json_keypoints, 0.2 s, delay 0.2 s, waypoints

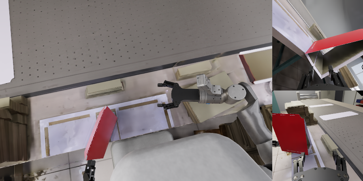R 297 -78 200, 27 95 -14, 96 -27 0, 71. L 116 250 25, 94 -33 1, -17 -48 86, 38. Camera 128 52 840, 31 -7 -95, -22 -98 0
{"right": {"points": [264.5, -192.9, 217.4, 252.5, -66.2, 200.5, 340.5, -90.8, 200.3]}, "left": {"points": [2.7, 289.4, 24.0, 111.0, 236.1, 49.8, 121.0, 263.8, 0.0]}}

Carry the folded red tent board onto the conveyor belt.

{"right": {"points": [264.0, -192.6, 218.2, 251.7, -65.7, 201.3, 340.6, -90.7, 201.2]}, "left": {"points": [-7.0, 259.2, 13.7, 108.8, 229.7, 44.6, 113.0, 244.9, -11.7]}}
